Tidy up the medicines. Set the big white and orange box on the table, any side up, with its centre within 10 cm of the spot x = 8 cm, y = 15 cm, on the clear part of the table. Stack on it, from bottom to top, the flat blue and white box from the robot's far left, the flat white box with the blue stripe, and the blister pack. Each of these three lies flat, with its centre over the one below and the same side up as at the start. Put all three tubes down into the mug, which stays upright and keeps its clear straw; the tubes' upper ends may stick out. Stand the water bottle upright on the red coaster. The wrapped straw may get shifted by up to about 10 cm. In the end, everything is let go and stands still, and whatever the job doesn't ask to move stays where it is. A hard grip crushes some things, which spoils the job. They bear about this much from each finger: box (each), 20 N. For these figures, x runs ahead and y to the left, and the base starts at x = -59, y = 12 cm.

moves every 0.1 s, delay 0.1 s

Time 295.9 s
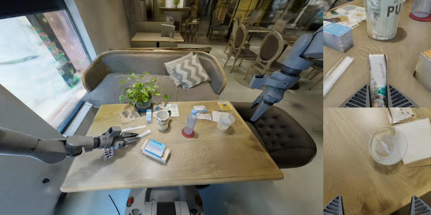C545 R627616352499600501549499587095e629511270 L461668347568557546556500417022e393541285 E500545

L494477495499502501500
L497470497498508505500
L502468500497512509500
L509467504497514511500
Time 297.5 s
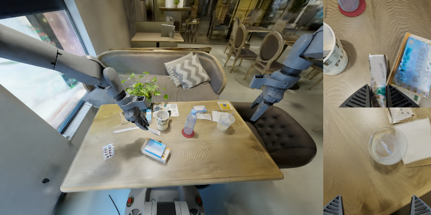C545 R627616352499600501549499587095e629511270 L481635343536593495489499401022e412493300 E500545

L513480511504515513500
L514479513505515513500
L515478515505515513500
L514479515506516513500
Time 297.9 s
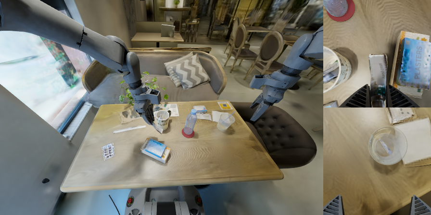C545 R627616352499600501549499587095e629511270 L487628346521598493472500404022e426486304 E500545

L514479517507516512500
L514478518507515512500
L514478519507515511500
L515480520508515511500e533492495
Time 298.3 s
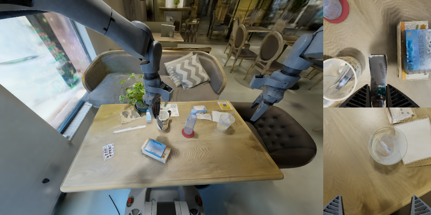C545 R627616352499600501549499587095e629511270 L493620351503600498452499412022e444481304 E500545

L515480520509515511500
L513483520509514510500
L513485520508513508500
L510488515506510505500
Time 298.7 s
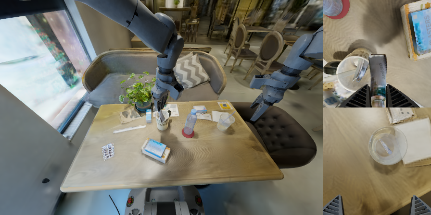C545 R627616352499600501549499587095e629511270 L500613359487599511433500426022e458478302 E500545

L508491513505508504500
L506493513505507504500
L505494512505506504500
L504495511504505503500
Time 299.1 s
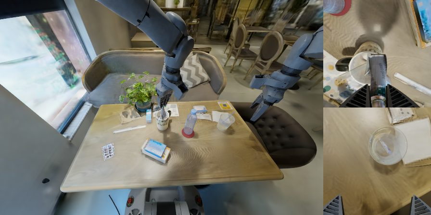C545 R627616352499600501549499587095e629511270 L503611363483597519426500433022e463478301 E500545

L502495508503503502500
L500497507503503502500
L500498509503503502500
L501499509503503502500
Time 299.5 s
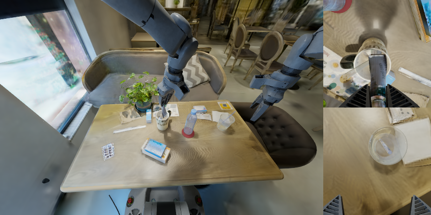C545 R627616352499600501549499587095e629511270 L504610366482596522423500437022e466478300 E500545

L501499509503504502500
L501500508503504502500
L501500506502502501500
L500499503
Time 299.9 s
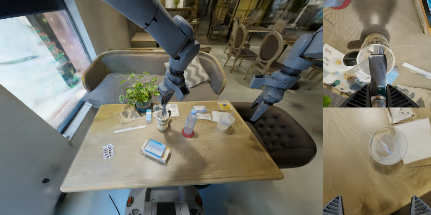C545 R627616352499600501549499587095e629511270 L504610368481595526420500440022e468478300 E500545

L500499503
L499499503
L499499503
L499499503
L500499502
hold
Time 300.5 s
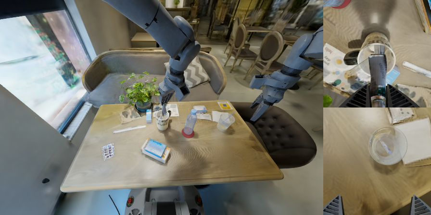C545 R627616352499600501549499587095e629511270 L505610368481594527420500440022e468478300 E500545

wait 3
L500514500
L500530500
L500526497
L501527496
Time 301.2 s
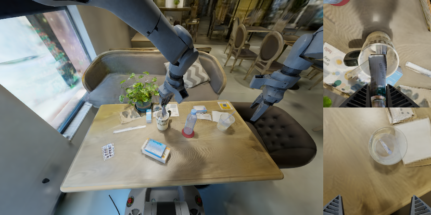C545 R627616352499600501549499587095e629511270 L504616369481594528420501440022e469482302 E500545

L501533498
L500535495498500501500
L500530495
L501525496e500520509
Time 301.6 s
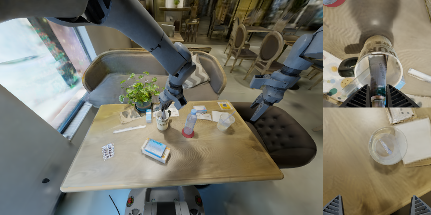C545 R627616352499600501549499587095e629511270 L505627370480594527420500440022e472489305 E500545

L500521496e498518508
L500518494
L500513496
L500511497
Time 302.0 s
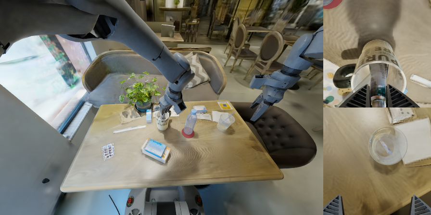C545 R627616352499600501549499587095e629511270 L505634369480594527420500440022e472494307 E500545

L500510497
L500509497
L500508498
L500508498
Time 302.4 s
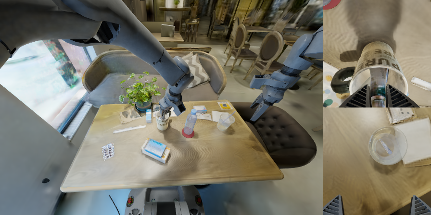C545 R627616352499600501549499587095e629511270 L505636369480594527420500440022e472496307 E500545

L500508498
L499508497e496509504
L499506497e496507504
L499505495
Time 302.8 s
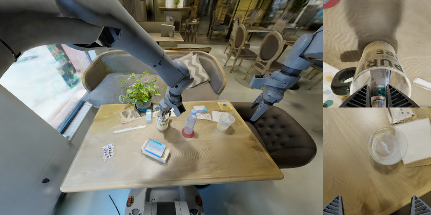C545 R627616352499600501549499587095e629511270 L505638370480594528420500440022e472498308 E500545

L500503495
L500502496
L500502496
L500502496
L500502497
L500501498
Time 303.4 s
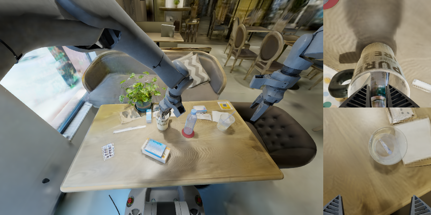C545 R627616352499600501549499587095e629511270 L505639369480594527420500440022e472499309 E500545

hold
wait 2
L500500499500500501514
L500500499500500501511
L501500501500500500506
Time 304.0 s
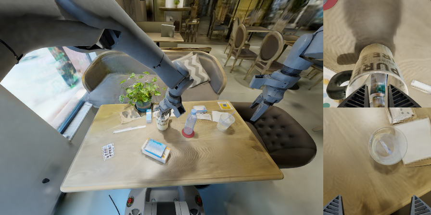C545 R627616352499600501549499587095e629511270 L504640369479594526420499440030e472499309 E500545

hold
hold
hold
hold
